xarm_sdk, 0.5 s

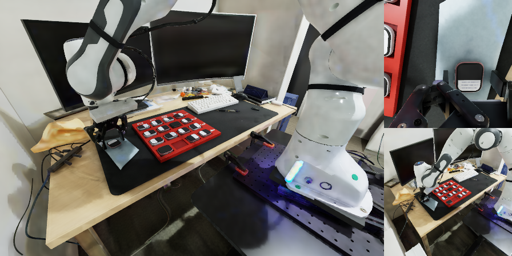R 544 365 17, 0 -1 -100, -13 99 0, 66. Camera -3 475 368, 61 -60 -52, -70 -72 1
arm.set_servo_cartesian([544.0, 365.0, 16.8, -179.7, -0.3, -172.5])
arm.set_gripper_position(637)

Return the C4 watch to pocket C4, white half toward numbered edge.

arm.set_servo_cartesian([544.2, 364.8, 16.8, -179.8, -0.3, -172.1])
arm.set_gripper_position(266)
